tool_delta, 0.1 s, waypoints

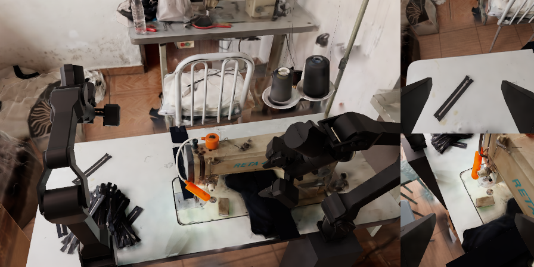R 162 645 496, -62 77 16, 25 0 97, 85. L -330 655 733, -11 78 62, 99 10 5, 76. Camera 895, 0 70 71, 100 0 0

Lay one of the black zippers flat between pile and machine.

R501500500500500501501 L470484559495470529486
